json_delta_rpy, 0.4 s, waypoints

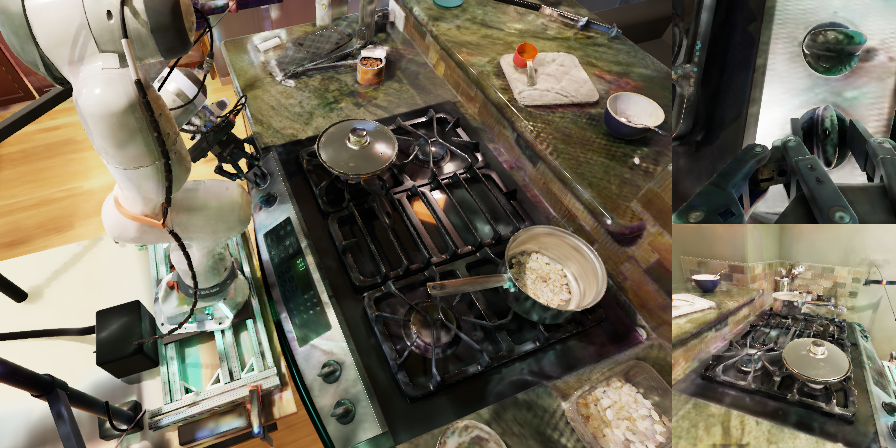R 162 250 -2, 52 -47 -71, -85 -17 -51, 41. Camera 122 -515 840, 18 54 -82, 95 -32 0

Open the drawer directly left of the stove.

{"arm": {"position": {"x": -23.3, "y": 43.0, "z": 24.1}, "rotation": {"roll": 7.9, "pitch": -0.2, "yaw": 7.7}, "grip": 0.44}}
